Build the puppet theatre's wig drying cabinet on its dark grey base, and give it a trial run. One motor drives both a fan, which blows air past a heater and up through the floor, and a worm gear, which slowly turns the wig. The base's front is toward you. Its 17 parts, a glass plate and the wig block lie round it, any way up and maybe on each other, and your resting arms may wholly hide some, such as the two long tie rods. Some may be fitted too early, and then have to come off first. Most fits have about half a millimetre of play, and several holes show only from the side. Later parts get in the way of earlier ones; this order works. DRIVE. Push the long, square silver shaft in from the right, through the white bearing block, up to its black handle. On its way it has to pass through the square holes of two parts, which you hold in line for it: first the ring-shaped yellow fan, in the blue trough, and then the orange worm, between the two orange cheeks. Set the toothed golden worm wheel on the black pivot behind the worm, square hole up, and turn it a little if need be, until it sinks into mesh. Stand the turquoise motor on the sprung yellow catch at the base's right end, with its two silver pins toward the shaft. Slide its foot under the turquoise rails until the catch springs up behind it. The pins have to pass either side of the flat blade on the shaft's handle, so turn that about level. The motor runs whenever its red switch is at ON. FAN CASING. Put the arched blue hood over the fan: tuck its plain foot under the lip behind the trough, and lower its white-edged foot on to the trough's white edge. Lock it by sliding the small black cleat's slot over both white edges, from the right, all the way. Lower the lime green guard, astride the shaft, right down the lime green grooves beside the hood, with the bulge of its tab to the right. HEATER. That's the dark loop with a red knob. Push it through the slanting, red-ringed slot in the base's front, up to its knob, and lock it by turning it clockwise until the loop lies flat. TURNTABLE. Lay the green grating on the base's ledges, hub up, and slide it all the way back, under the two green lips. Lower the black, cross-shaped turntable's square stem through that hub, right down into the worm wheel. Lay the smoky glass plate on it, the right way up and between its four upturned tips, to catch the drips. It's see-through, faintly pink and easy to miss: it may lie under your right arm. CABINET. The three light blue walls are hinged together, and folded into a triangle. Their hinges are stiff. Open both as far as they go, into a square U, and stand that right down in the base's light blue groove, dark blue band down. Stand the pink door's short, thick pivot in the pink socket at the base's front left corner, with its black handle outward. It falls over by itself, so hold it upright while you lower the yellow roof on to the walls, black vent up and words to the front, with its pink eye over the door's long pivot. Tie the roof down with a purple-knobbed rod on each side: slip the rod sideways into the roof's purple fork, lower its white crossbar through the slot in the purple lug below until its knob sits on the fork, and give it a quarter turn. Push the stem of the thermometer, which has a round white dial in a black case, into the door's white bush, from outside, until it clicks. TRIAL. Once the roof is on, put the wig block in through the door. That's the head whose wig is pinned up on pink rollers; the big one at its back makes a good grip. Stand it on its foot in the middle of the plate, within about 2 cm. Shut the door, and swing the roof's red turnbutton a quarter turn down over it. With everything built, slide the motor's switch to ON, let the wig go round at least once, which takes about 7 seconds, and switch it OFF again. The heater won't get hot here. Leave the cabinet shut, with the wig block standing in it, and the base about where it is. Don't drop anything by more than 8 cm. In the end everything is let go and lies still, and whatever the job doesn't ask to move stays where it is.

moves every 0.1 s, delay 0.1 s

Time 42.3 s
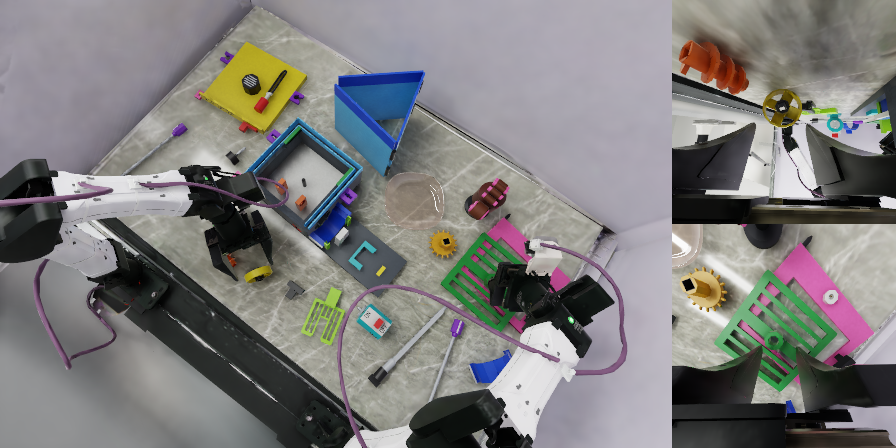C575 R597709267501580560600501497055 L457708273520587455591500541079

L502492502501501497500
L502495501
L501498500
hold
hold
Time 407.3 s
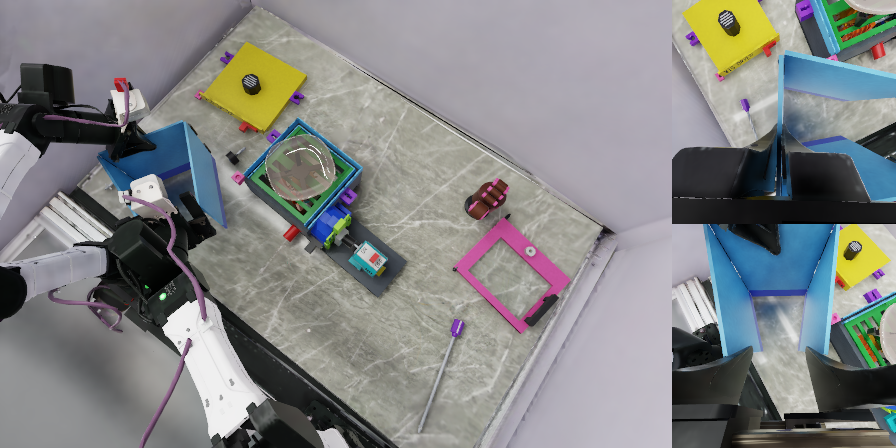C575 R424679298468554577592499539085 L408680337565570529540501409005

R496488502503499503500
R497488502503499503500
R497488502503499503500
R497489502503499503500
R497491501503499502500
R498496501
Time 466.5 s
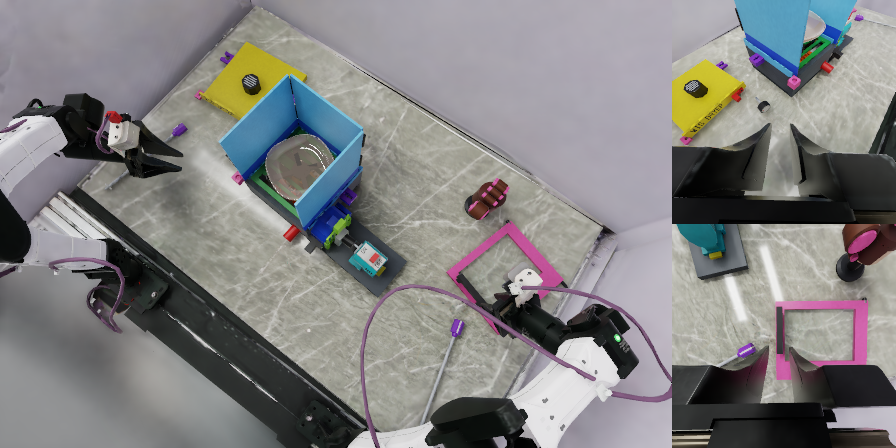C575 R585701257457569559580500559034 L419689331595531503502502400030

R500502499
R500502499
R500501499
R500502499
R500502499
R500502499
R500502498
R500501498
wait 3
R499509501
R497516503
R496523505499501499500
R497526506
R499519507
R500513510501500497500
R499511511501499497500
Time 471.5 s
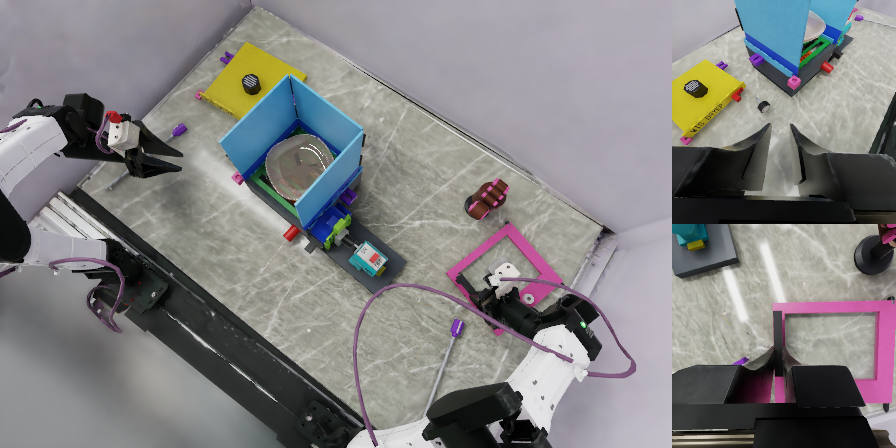C575 R581712260457570557581503558012 L419689331595531503502502400030

R485418498507496485490
R486428500508496485490
R479424500509493482490
R474429500509491480490
R467430495509490478490
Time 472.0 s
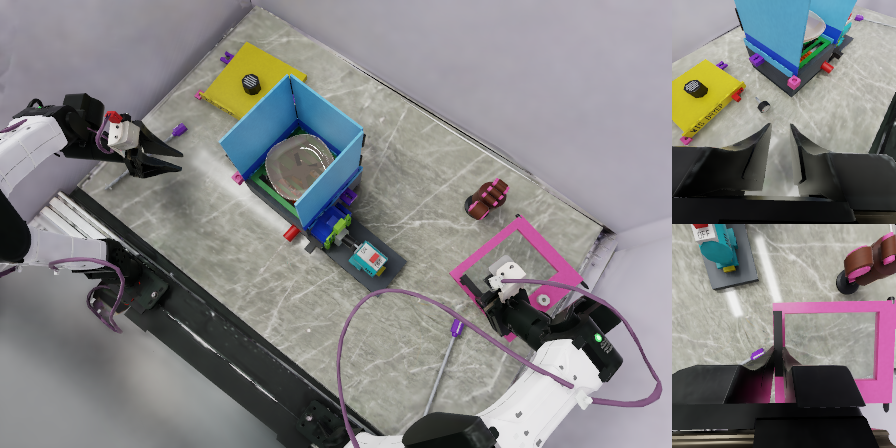C575 R577693258462573557580495560012 L419689331595531503502502400030

R464422494510489475490
R466415495512488472490
R467415495512488472490
R467421494511488473490
R467424493510489473490
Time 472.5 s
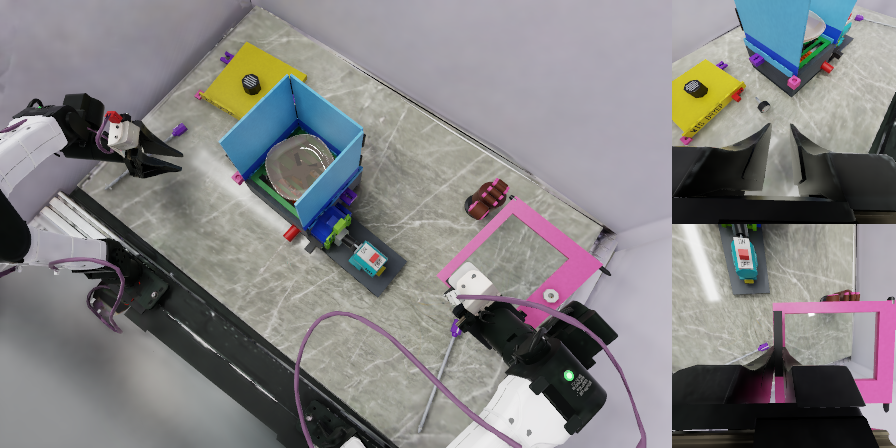C575 R561667255475577559568471567012 L419689331595531503502502400030

R468422495510489472490
R468417496512488470490
R464423499512488468490
R459432500511488468490
R458449503509489469490
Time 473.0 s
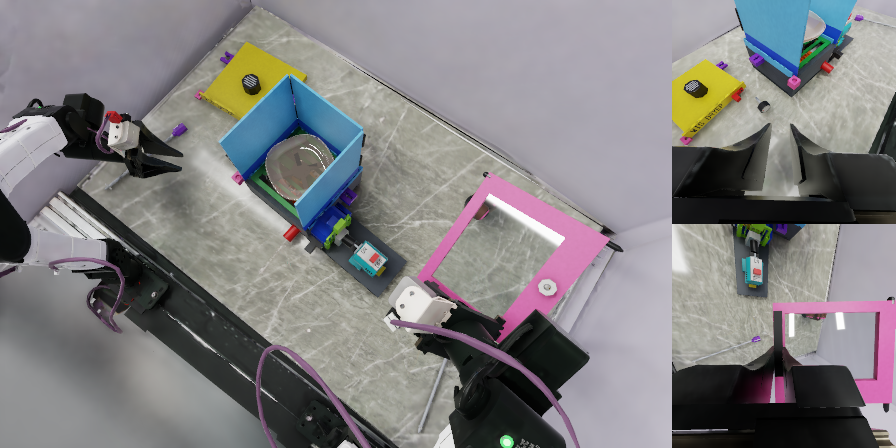C575 R546646252487579560547451574012 L419689331595531503502502400030

R462459506509491471490
R476466507509496475490
R480473511510498476490
R480476516510499476490
R481477518512499478490
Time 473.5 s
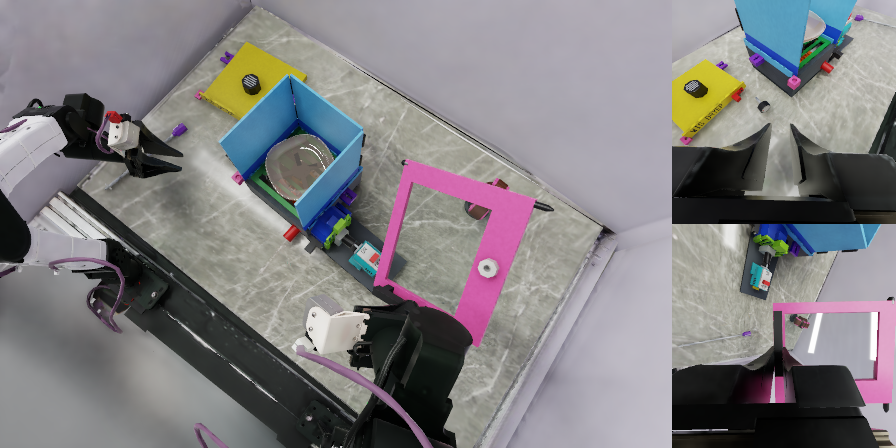C575 R527640252497582557518445581012 L419689331595531503502502400030

R478474520514499478490
R478471520515500478490
R481469519516501480490
R477469520517501480490
R477472521516502480490
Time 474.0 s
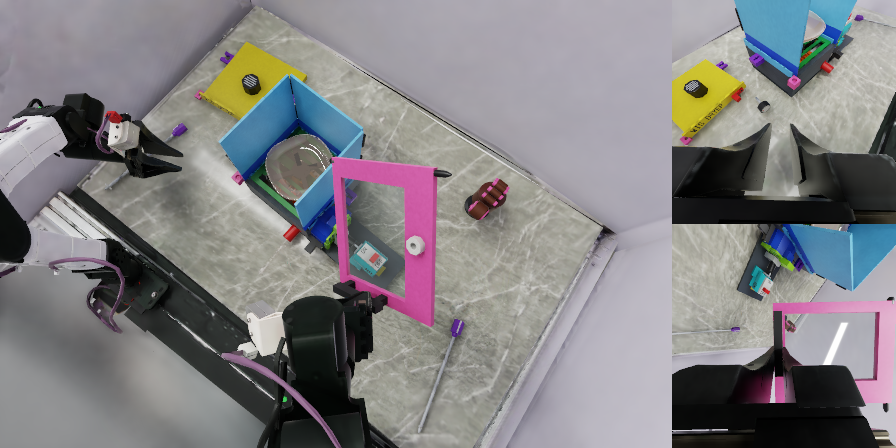C575 R512640255508583556493445583012 L419689331595531503502502400030

R478475522515502482490
R474476523514501482490
R474474522515501482490
R476471520516501484490
R473469519516500484490
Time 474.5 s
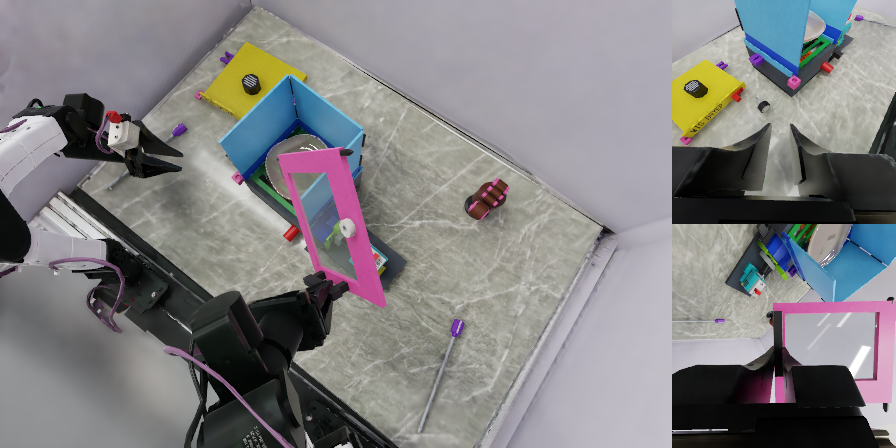C575 R499641258519580557474448581012 L419689331595531503502502400030

R473466518516501484490
R476466515516501485490
R473469515515500484490
R473472515514499482490
R477471514514499484490
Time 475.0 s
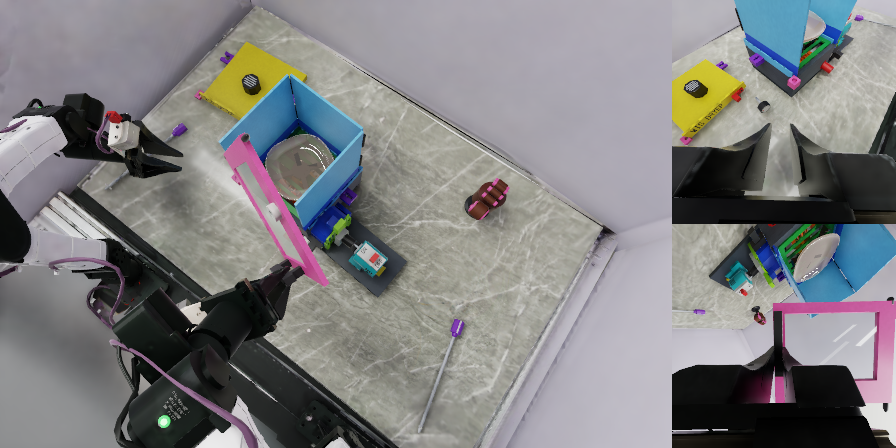C575 R483641264529574561454455576012 L419689331595531503502502400030

R477480517511498484490
R479488519509498484490
R484488519509499485490
R489497521506499487490
R496504521504499489490
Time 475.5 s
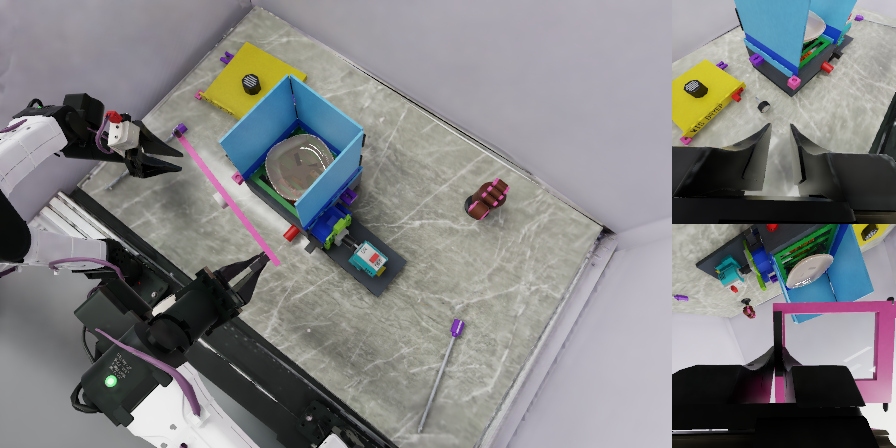C575 R472647269539570560441468574012 L419689331595531503502502400030

R501508523502499490490
R503503521504500492490
R504510523503500493490
R505516524501500494490
R506523526499500494490
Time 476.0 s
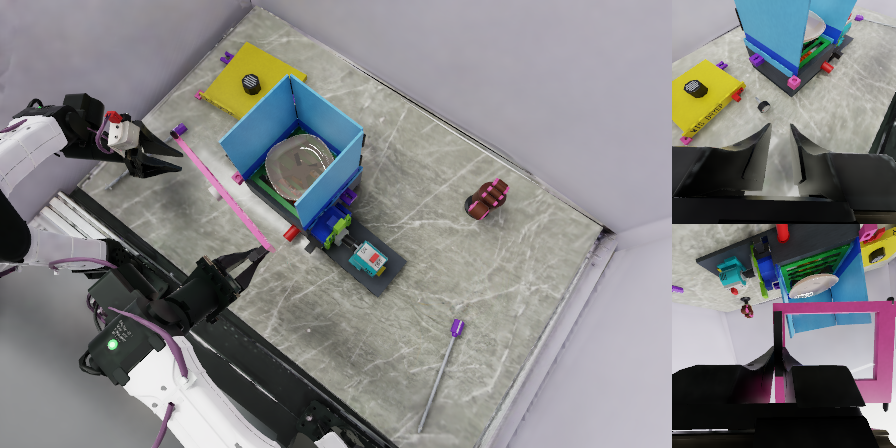C575 R471655272544570556436481575012 L419689331595531503502502400030

R504516523501500496490
R502517523500500497490
R500514521501500498490
R501513521501500498490
R502512520501500497490
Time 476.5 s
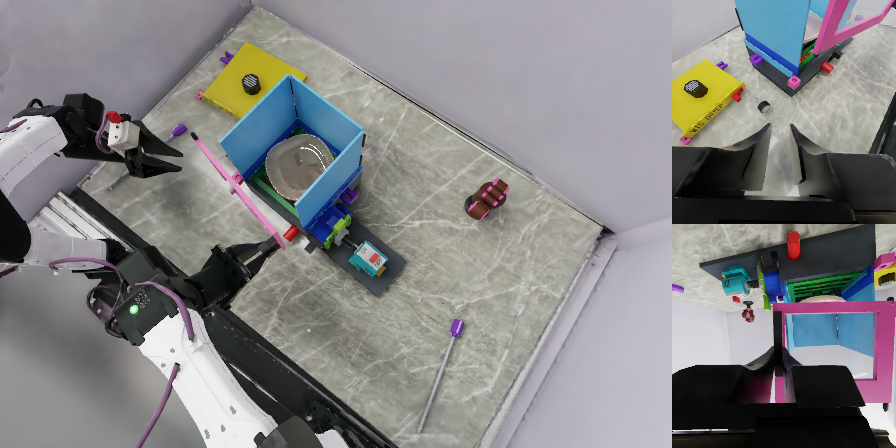C575 R473668278549573548435494576012 L419689331595531503502502400030

R502508517502500498490
R502503516504500498490
R501500514504500499490
R502499514505500498490
R502498514505500498490
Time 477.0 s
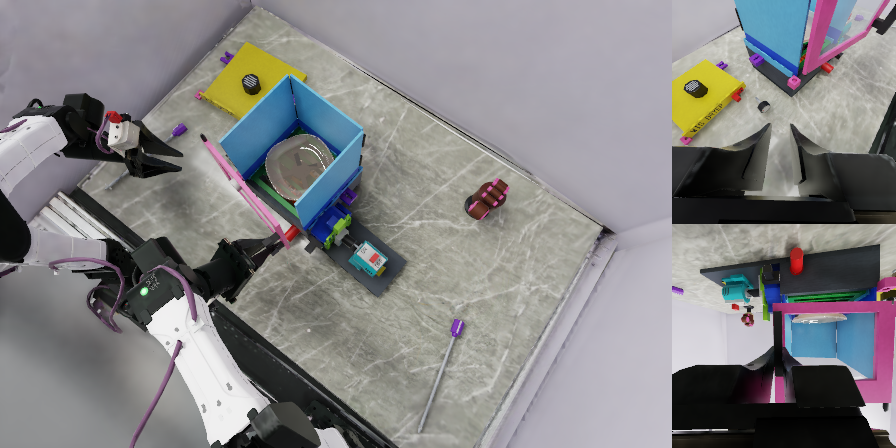C575 R473675280550575544435500576012 L419689331595531503502502400030

R502498514505500498490
R502498514505500499490
R502497513505501499490
R502495512505501499490
R502492511506501499490
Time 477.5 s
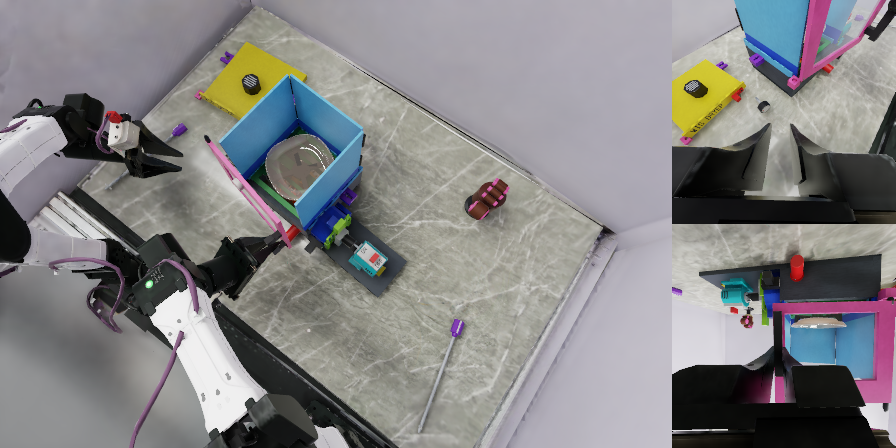C575 R474678282551575542435503576012 L419689331595531503502502400030

R502489510506501499490
R502487510507500499490
R502486510507500500490
R502487510507501500490
R502487510507501500490
R502487508507501499490
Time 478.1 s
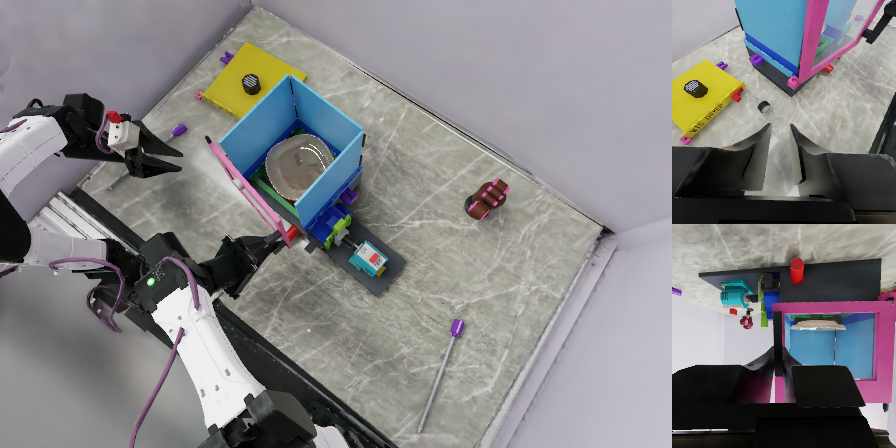C575 R474679282551575541434504575012 L419689331595531503502502400030

R502487508507501499490
R502488507507501500490
R502488507506501500490
R502489506506502500490
R502490505505502500490
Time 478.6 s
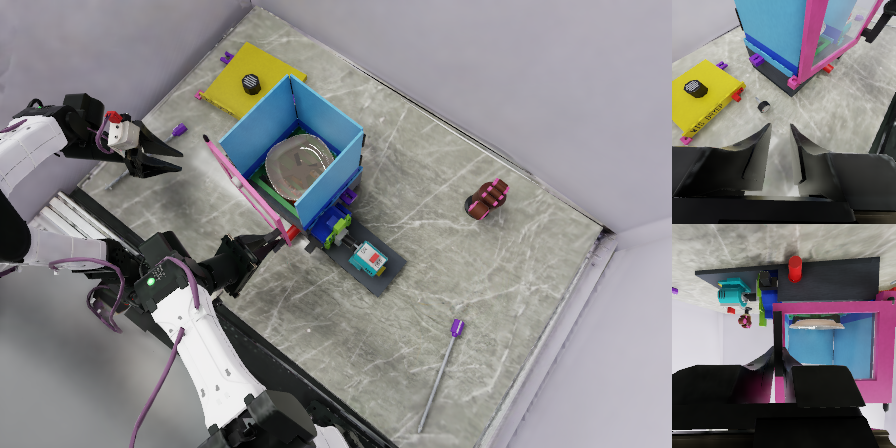C575 R473678283551574543434503575012 L419689331595531503502502400030

R502493502504502500490
R499502496
R498504495
R498504495
R499504495
R500504495
R501504496
R501503496
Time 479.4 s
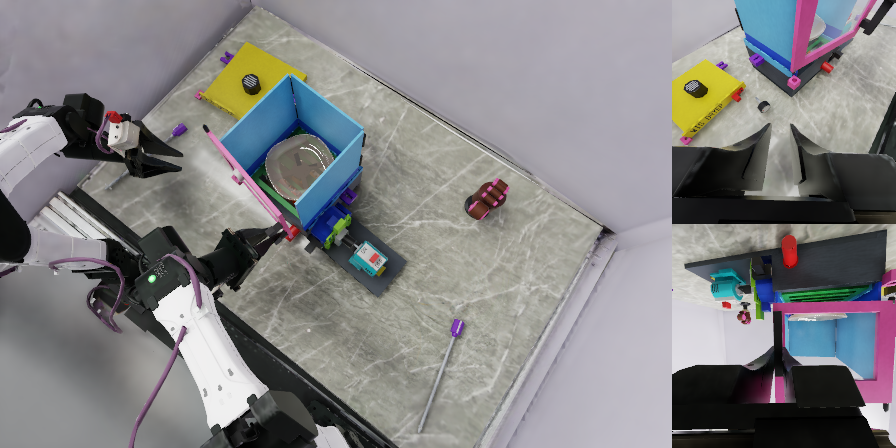C575 R475675286552572546435498576012 L419689331595531503502502400030

R501503496
R501503496
R501503497
R501502498
R501501498
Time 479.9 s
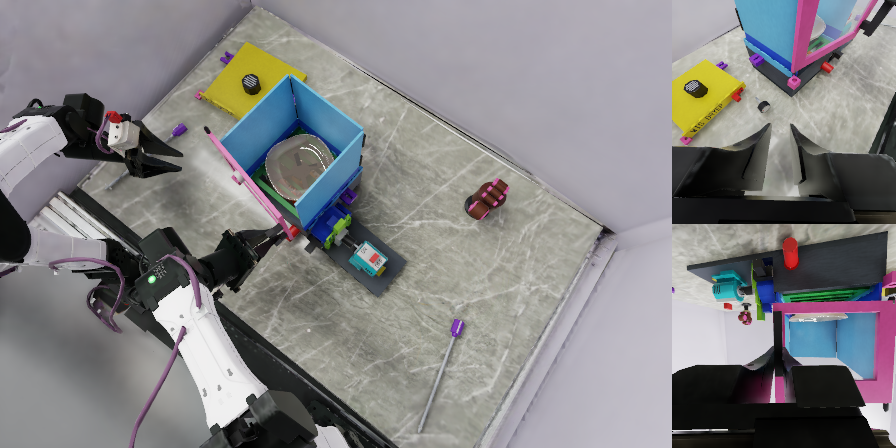C575 R475676285553572546436498577012 L419689331595531503502502400030

hold
hold
hold
hold
hold
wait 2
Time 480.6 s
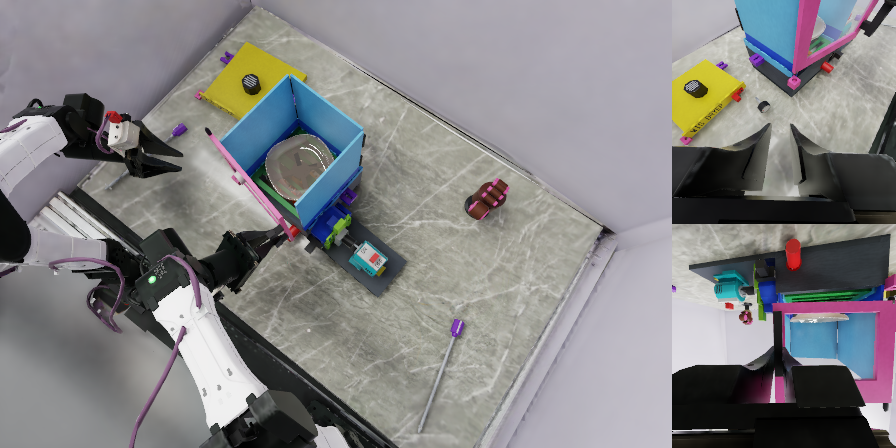C575 R475676285553572545436500577012 L419689331595531503502502400030

hold
hold
hold
hold
hold
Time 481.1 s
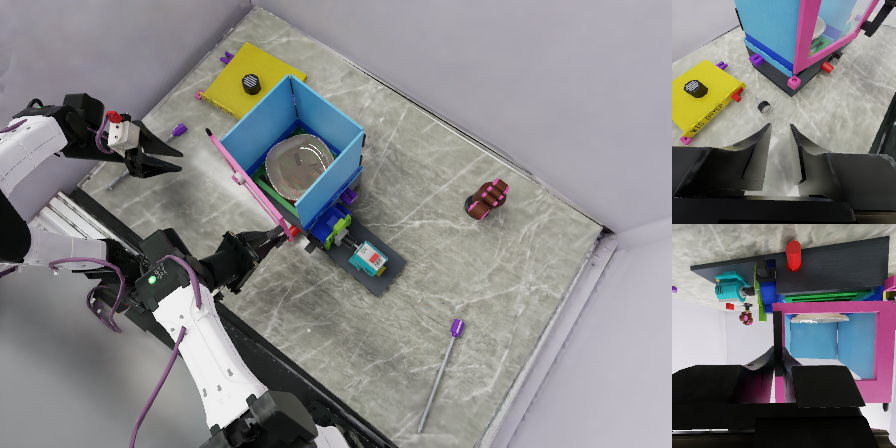C575 R475676284553572545436500577012 L419689331595531503502502400030

hold
hold
R500503502500499500490
R501506503500498500490
R502509504
R501510505501497500490
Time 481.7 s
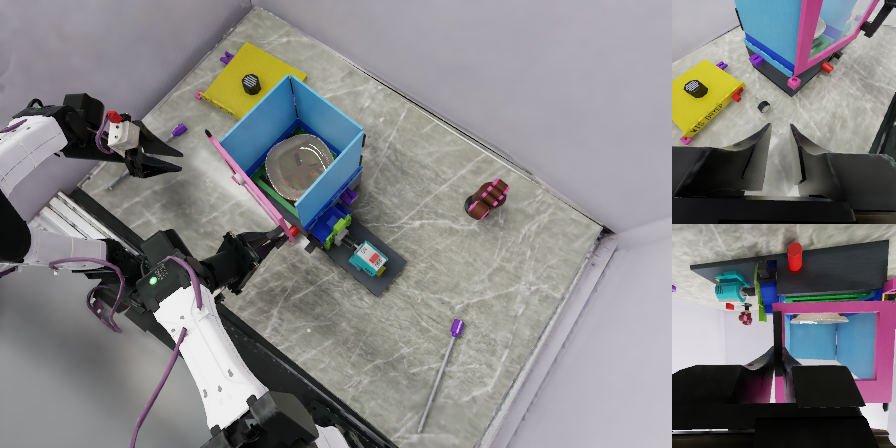C575 R475677284553572545435501576012 L419689331595531503502502400030

R500508506
R499507506
R499507505
R498509504
R499510503
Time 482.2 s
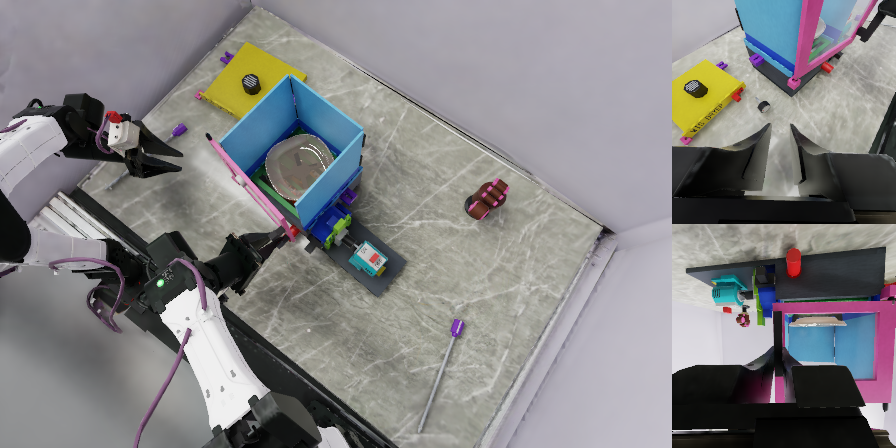C575 R475680285551572546433500574012 L419689331595531503502502400030

R500511502
R500509501
R500507501
R499505501
R500505501
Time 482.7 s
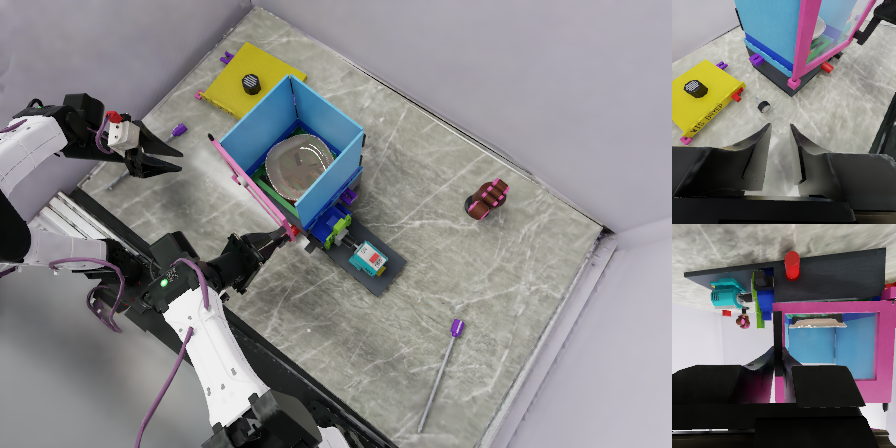C575 R475681285551572547433499575012 L419689331595531503502502400030

R499505501
R500505501
R500504501
R500504501
R499503501
R499503501
R500503501
R500503501
R500503501
R499503500
R500503500
R500503501
R500502501
R500502500
R500502500
R500502500
R500502500
hold
R500502500
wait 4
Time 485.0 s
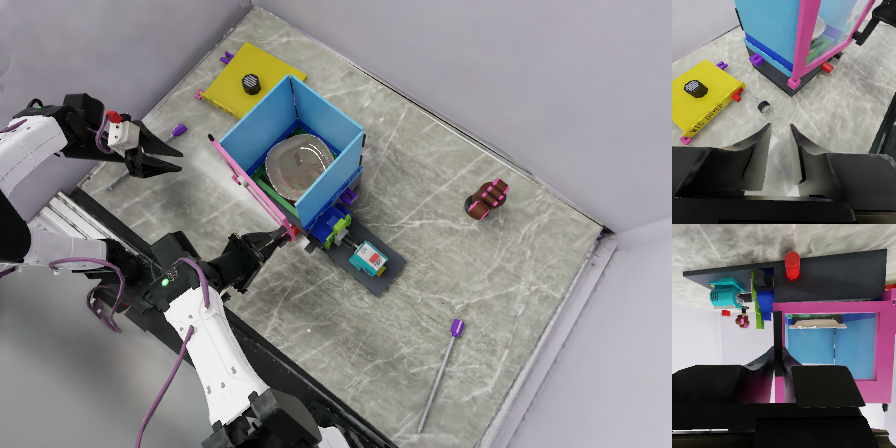C575 R476682286552572547433499574012 L419689331595531503502502400030

L505503513500499502540
R500501499 L509505525500498504540
R501501499 L513507538500497506528
R501501499 L514509548500496508500
R501501498 L513509555501494509500
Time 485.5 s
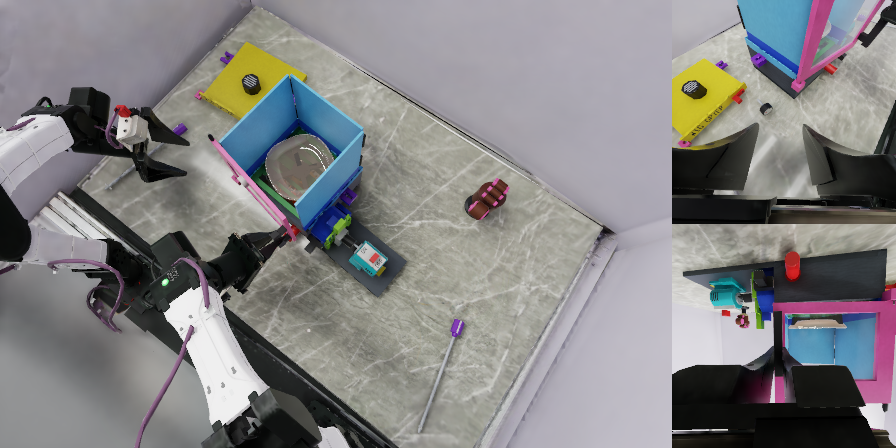C575 R476682286552572547433499574012 L422690335594533502502499400069

R501501498 L508505545502494508500
R501501498 L509505545502494508500
R501501498 L509505546502494509500
R501501498 L513506553502494509500
R501501498 L509505543502495508500
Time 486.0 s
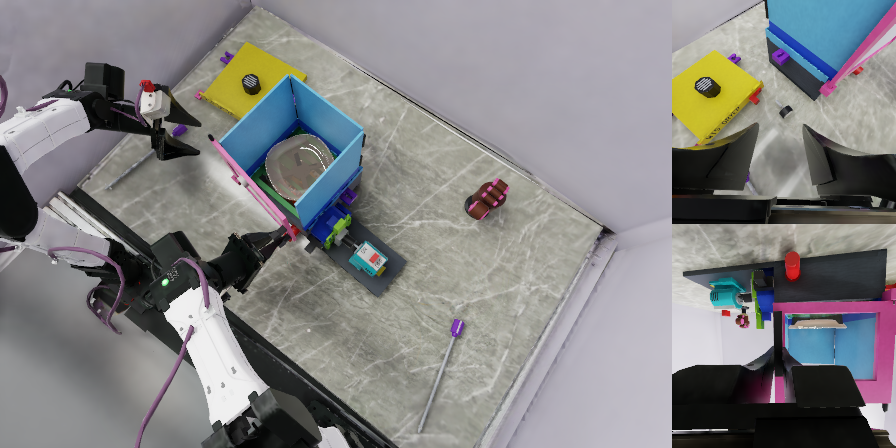C575 R476682286552572547433499574012 L426693348592539505506498400069

R501501498 L509505543502494508500
R501501498 L510504545502494508500
L513505552503494509500
L510504542503495508500
L510505541503494508500
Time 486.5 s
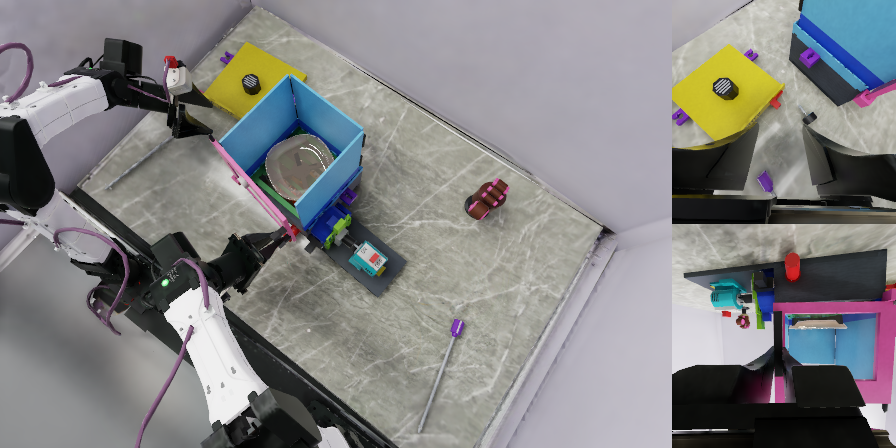C575 R476682285552572547434499575012 L432696364588548507510497400069

L510505543502494508500
L513505551503494509500
L510504541503495508500
L509505537501494508500
L508505533500494508500
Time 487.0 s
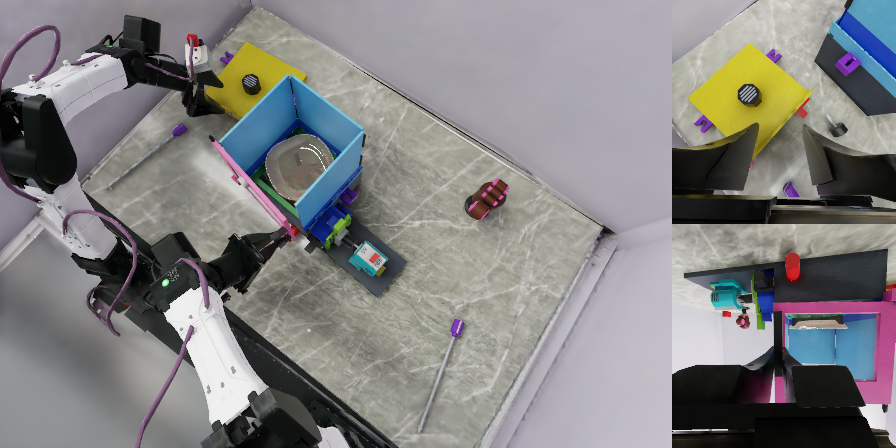C575 R476682285552571547434499575012 L436699378583554511513500401069

L509505537500494508500
L508506532500495507500
L505506523499495506500
L503504519500496506500
L503502518500496505500
